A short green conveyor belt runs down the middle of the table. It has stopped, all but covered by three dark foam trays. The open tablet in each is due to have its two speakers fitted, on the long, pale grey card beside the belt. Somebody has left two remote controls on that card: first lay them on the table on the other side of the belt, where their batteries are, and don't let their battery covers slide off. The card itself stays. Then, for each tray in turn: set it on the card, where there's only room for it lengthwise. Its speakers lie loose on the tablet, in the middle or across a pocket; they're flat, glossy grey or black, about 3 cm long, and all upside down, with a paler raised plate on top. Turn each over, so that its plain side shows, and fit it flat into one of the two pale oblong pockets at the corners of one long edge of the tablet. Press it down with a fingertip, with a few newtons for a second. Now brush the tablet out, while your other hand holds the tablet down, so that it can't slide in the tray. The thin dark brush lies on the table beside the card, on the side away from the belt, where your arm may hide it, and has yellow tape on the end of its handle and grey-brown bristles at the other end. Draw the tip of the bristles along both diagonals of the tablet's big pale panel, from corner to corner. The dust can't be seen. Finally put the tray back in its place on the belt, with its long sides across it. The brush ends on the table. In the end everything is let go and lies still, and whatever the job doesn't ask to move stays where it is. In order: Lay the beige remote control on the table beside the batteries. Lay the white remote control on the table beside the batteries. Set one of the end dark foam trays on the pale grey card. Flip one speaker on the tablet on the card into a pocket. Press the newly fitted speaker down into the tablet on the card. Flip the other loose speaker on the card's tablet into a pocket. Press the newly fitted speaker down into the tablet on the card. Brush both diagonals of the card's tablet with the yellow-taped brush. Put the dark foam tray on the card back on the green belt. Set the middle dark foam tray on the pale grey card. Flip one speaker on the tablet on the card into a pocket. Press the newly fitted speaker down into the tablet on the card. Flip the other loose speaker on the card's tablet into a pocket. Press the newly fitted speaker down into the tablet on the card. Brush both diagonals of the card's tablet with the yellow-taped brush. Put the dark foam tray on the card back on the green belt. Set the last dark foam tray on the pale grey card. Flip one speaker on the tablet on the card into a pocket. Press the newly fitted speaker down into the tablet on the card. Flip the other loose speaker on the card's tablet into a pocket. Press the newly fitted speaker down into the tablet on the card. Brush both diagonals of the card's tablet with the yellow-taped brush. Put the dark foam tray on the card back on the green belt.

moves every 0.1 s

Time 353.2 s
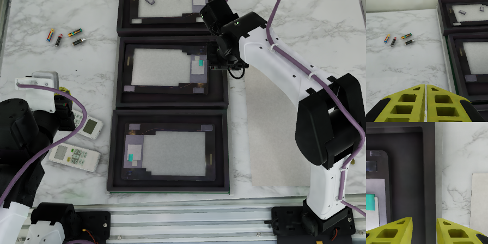C573 R528698351498596527600502498027 L434665320506548587600501493000

R504451509502499497522
R503458537512499497512
R505476561518499496500
R509499577521500493500
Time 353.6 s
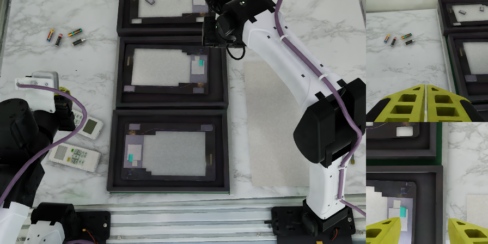C573 R525683362495592540600505501043 L434665320506548587600501493000

R509508592525501493500
R507501600530502495500
R504489605534501496500
R502492592532501497500
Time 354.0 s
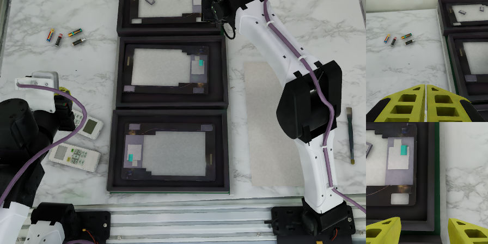C573 R525687389498580560600502501043 L434665320506548587600501493000

R503503576527501497500
R506514548518501497500
R506517532513501498500
R507508521510502498500
